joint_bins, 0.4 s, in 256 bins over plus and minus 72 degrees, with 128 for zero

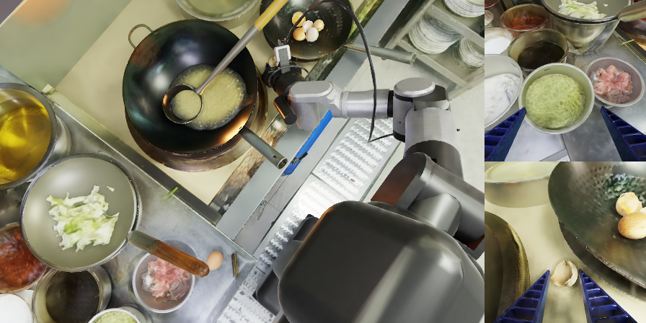R joints -18 -56 38 -88 10 54 10, 449 -495 -6, 67 -50 -54, -61 -79 -2, 42. L joints 52 44 44 -124 109 48 145, 246 418 174, 75 -31 -59, -38 -93 0, 103. Camera 212 4 981, 12 -17 -98, -80 -59 0

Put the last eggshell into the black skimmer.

128 128 128 128 128 128 128 77 128 128 128 128 128 128 128 255
